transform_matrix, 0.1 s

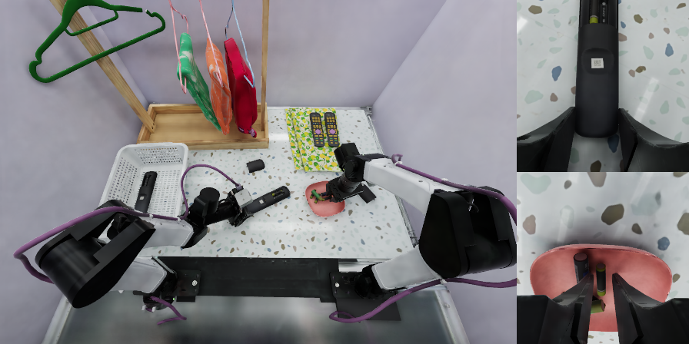R 291 -255 25, 8 -18 -98, -94 -34 -1, 19. L 242 65 21, 41 -80 -45, -88 -47 4, 46. Camera 29 26 703, 47 0 -88, 1 -100 0
right matrix: 0.332 -0.940 0.076 0.291 -0.923 -0.340 -0.180 -0.255 0.195 -0.011 -0.981 0.025; gripper: 0.019
left matrix: 0.240 -0.882 0.406 0.242 -0.382 -0.470 -0.795 0.065 0.892 0.036 -0.450 0.021; gripper: 0.046

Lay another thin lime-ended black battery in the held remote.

right matrix: 0.335 -0.940 0.062 0.292 -0.921 -0.340 -0.188 -0.256 0.198 0.005 -0.980 0.020; gripper: 0.018
left matrix: 0.241 -0.881 0.407 0.242 -0.382 -0.472 -0.795 0.065 0.892 0.037 -0.450 0.021; gripper: 0.000
